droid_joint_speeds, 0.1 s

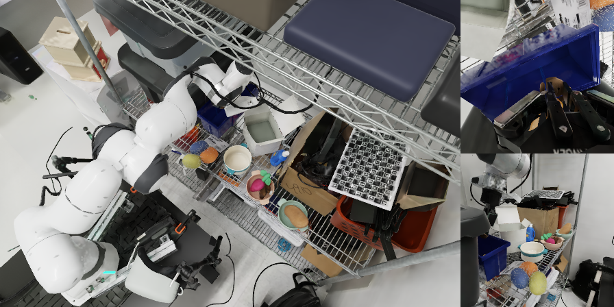R joints -8 58 17 -60 7 117 -72, 776 100 179, -1 35 -94, -93 33 13, 20. Camera 238 -465 1251, 32 31 -89, 67 -74 -2

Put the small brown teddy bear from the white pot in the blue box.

[0.10, 0.30, -0.01, 0.09, -0.02, 0.24, 0.02, 1.00]
